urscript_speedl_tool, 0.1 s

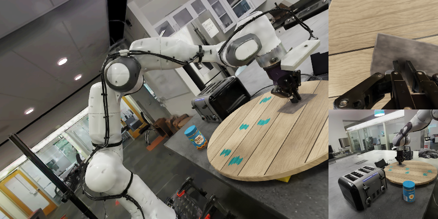R 329 362 624, -1 100 5, -96 1 -29, 15. Camera 432, -12 15 98, 78 62 0

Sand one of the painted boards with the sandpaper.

speedl(in_tool([0.010, 0.047, 0.000, -0.01, 0.00, 0.05]), a=5)
rq_move(213)
